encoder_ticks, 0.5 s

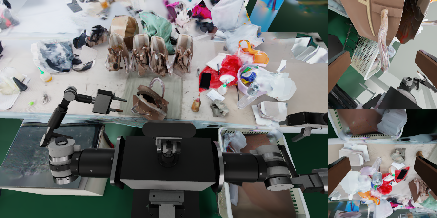R joints 81 22 -15 -115 133 116 -122, 183 -540 448, 34 4 -94, 3 100 6, 74. L joints 45 52 -62 -106 81 -75 104, 381 280 235, 10 -88 -47, 43 -39 81, 74. Camera -176 11 1160, 51 2 -86, 3 -100 0
2971,2299,1882,740,3558,3368,660,74,2564,2637,1341,836,2969,1196,3232,74

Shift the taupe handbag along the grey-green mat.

2971,2299,1882,740,3558,3368,660,74,2629,2642,1321,842,2950,1245,3216,74
